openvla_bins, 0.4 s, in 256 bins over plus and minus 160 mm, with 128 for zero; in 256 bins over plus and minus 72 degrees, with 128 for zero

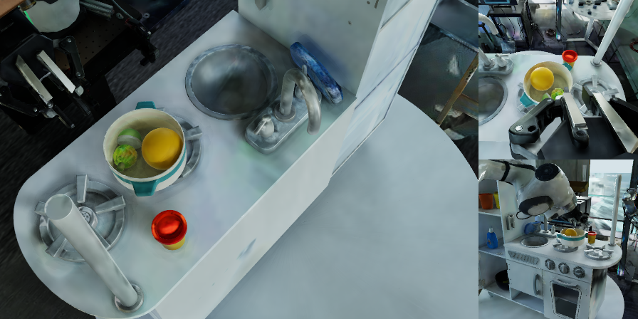R -229 -63 745, 57 74 35, -67 67 -33, 26. Camera 792, 0 -45 -89

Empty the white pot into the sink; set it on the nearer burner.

153 168 147 128 128 128 74
